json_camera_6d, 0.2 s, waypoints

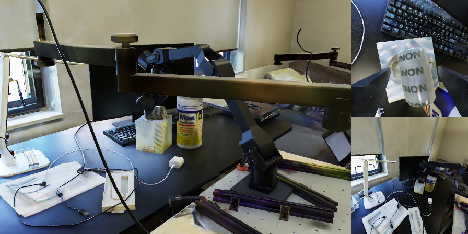R -87 -31 1278, -17 76 63, 48 -49 72, 75. Camera 527, 0 -95 -30
{"arm": {"position": [-0.087, -0.031, 1.278], "rotation": [-0.861, -0.422, 0.283, 0.480, -0.495, 0.724], "gripper": 0.075}}

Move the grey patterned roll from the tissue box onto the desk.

{"arm": {"position": [-0.089, -0.027, 1.281], "rotation": [-0.862, -0.423, 0.280, 0.478, -0.495, 0.725], "gripper": 0.075}}
